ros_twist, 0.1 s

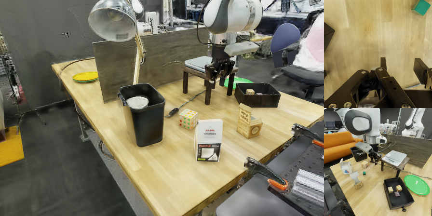R 510 -80 137, -1 2 -100, 11 99 2, 45. Camera 18 564 476, 70 -51 -49, -60 -80 -2

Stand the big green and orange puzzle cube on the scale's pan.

twist: {linear: {x: 0.011, y: 0.265, z: -0.018}, angular: {x: 0.00, y: 0.01, z: 0.64}}
gripper: {position: 0.045}
